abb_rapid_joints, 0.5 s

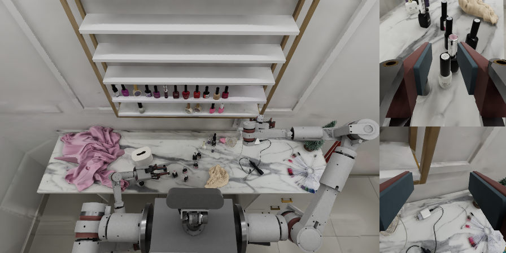R joints 31 64 -14 -116 61 107 94, 527 -379 466, 72 -49 -49, -39 -87 30, 59. L joints 83 101 -97 -114 -47 97 61, 379 169 109, 30 -82 -49, -94 -34 -1, 28. Camera -114 18 1359, 55 0 -83, 0 -100 1
T_ROB_R: MoveAbsJ [31.1,63.5,-14.3,-115.8,61.2,107.4,94.1], vmax, fine, tool0;
T_ROB_R: g_MoveTo 59.4;
T_ROB_L: MoveAbsJ [83.1,101.2,-96.7,-113.8,-46.7,97.0,61.3], vmax, fine, tool0;
T_ROB_L: g_MoveTo 27.8;

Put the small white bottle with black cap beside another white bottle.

T_ROB_R: g_MoveTo 59.6;
T_ROB_L: MoveAbsJ [85.5,98.8,-92.3,-110.6,-47.1,90.5,62.0], vmax, fine, tool0;
T_ROB_L: g_MoveTo 28.0;
